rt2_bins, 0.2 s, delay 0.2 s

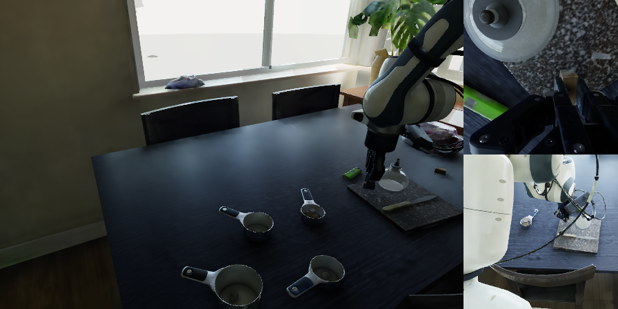R 613 -157 42, 2 0 -100, -71 71 -1, 15. Camera 186 513 483, 79 -42 -45, -47 -88 0

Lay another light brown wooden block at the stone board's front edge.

0 110 121 128 128 128 101 255
